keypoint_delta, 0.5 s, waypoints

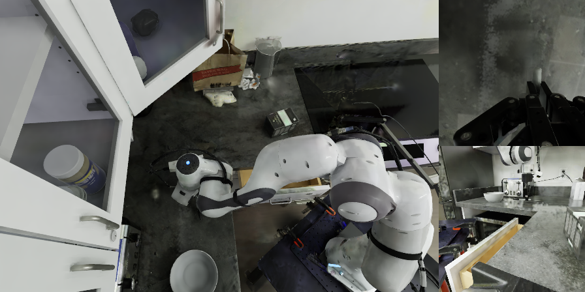R -95 991 277, -2 100 1, 97 1 23, 10. Camera 1031, 0 89 46, 100 0 0

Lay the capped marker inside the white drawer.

R508487497516500499496499494
